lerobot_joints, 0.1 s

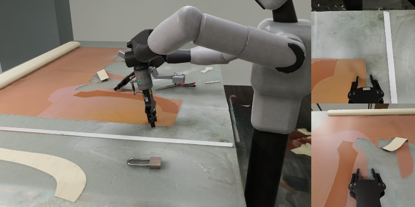R joints 60 23 -53 -47 60 36 -11, 746 -207 15, 77 10 -63, 13 -99 0, 48. L joints -108 21 132 -73 -21 -43 -65, 431 126 18, -20 -3 -98, -16 99 1, 46. Camera 81 1099 522, 31 -87 -39, -94 -33 -1
{"right_j1.pos": 59.9, "right_j2.pos": 22.9, "right_j3.pos": -52.7, "right_j4.pos": -47.4, "right_j5.pos": 59.6, "right_j6.pos": 35.5, "right_j7.pos": -11.3, "right_grip.pos": 69, "left_j1.pos": -108.1, "left_j2.pos": 20.6, "left_j3.pos": 132.4, "left_j4.pos": -73.2, "left_j5.pos": -20.9, "left_j6.pos": -43.2, "left_j7.pos": -65.3, "left_grip.pos": 66}

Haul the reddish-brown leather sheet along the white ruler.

{"right_j1.pos": 59.9, "right_j2.pos": 22.8, "right_j3.pos": -52.8, "right_j4.pos": -47.1, "right_j5.pos": 59.4, "right_j6.pos": 35.5, "right_j7.pos": -11.1, "right_grip.pos": 68, "left_j1.pos": -107.8, "left_j2.pos": 20.5, "left_j3.pos": 132.4, "left_j4.pos": -73.0, "left_j5.pos": -20.7, "left_j6.pos": -43.2, "left_j7.pos": -65.1, "left_grip.pos": 65}
